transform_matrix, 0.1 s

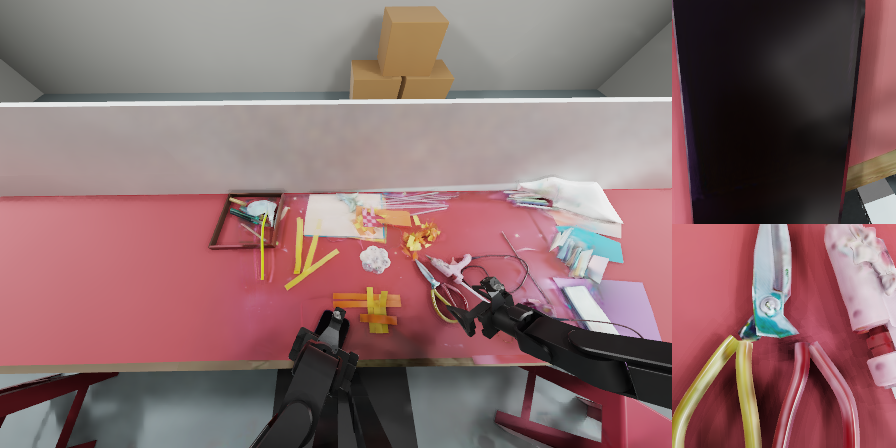R 288 -329 75, 53 30 -79, 50 -87 1, 100. L 169 52 63, 8 -5 -100, -40 -91 1, 98. Base. Camera 217 26 632, 49 0 -87, -1 -100 0
right matrix: 0.684 0.497 0.534 0.288 0.396 -0.868 0.300 -0.329 0.612 0.006 -0.791 0.075; gripper: 0.100
left matrix: 0.911 -0.404 0.077 0.169 -0.402 -0.915 -0.046 0.052 0.089 0.011 -0.996 0.063; gripper: 0.098
base: 0.000 0.000 0.000

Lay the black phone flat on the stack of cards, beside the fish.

right matrix: 0.684 0.497 0.534 0.288 0.397 -0.868 0.300 -0.330 0.612 0.006 -0.791 0.075
left matrix: 0.911 -0.409 0.059 0.174 -0.408 -0.913 -0.028 0.056 0.065 0.001 -0.998 0.052; gripper: 0.100
